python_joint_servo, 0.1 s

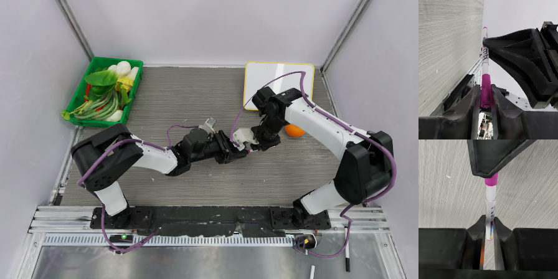R joints 28 87 67 -70 -14 -84, 224 -181 121, -10 22 -97, 93 37 -1, 9. L joints -55 100 36 48 12 -87, 198 -105 136, 36 -90 -26, 10 -24 97, 11. Camera -155 20 836, 50 -1 -87, 0 -100 1
right.servo_j([0.483, 1.513, 1.170, -1.218, -0.243, -1.464])
right.gripper.move(0.009)
left.servo_j([-0.960, 1.737, 0.626, 0.837, 0.216, -1.513])
left.gripper.move(0.011)

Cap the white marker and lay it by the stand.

right.servo_j([0.483, 1.513, 1.172, -1.218, -0.243, -1.464])
right.gripper.move(0.000)
left.servo_j([-0.969, 1.764, 0.648, 0.842, 0.204, -1.516])
left.gripper.move(0.000)
